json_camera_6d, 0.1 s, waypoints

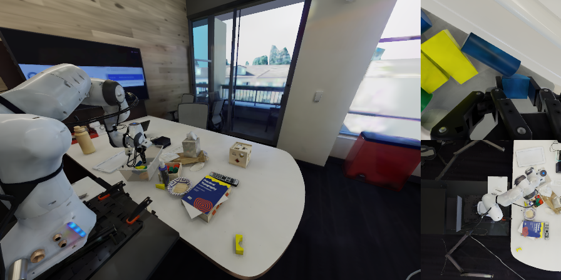R -545 172 1120, -8 83 56, -50 -52 69, 36. Camera 655, -1 -90 -44
{"arm": {"position": [-0.545, 0.172, 1.120], "rotation": [-0.860, 0.223, -0.459, -0.504, -0.517, 0.692], "gripper": 0.036}}

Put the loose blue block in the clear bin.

{"arm": {"position": [-0.539, 0.166, 1.127], "rotation": [-0.869, 0.222, -0.442, -0.489, -0.522, 0.699], "gripper": 0.049}}
